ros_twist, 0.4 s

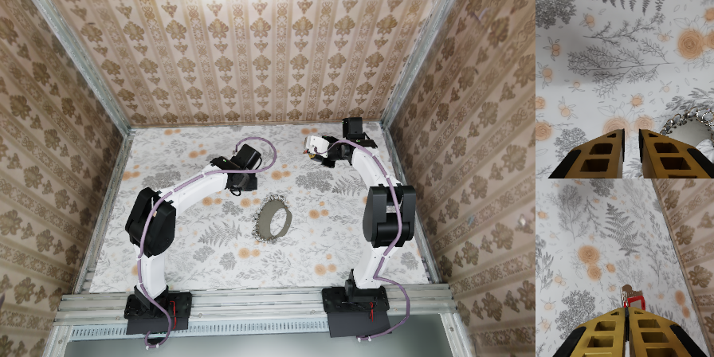R 458 -203 165, 46 61 -65, 88 -21 43, 2. L 381 30 97, 40 -12 -91, -5 -99 11, 12. Camera -148 -39 973, 53 -1 -85, -3 -100 -1

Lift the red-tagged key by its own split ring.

right_twist: {linear: {x: -0.014, y: -0.037, z: 0.011}, angular: {x: -0.13, y: -0.30, z: 0.06}}
right_gripper: {position: 0.000}
left_twist: {linear: {x: -0.074, y: -0.083, z: -0.017}, angular: {x: 0.14, y: 0.18, z: 0.00}}
left_gripper: {position: 0.011}
